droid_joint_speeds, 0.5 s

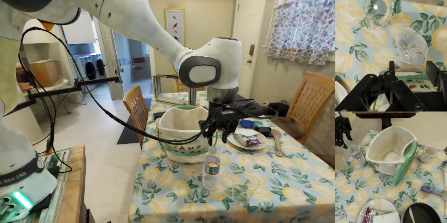R joints -5 31 -10 -101 9 133 -94, 644 -163 224, 3 2 -100, -97 25 -2, 47. Camera 313 -523 577, 33 84 -43, 92 -40 -6

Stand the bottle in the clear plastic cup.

[-0.02, 0.00, 0.02, 0.01, -0.01, -0.01, 0.00, 0.43]
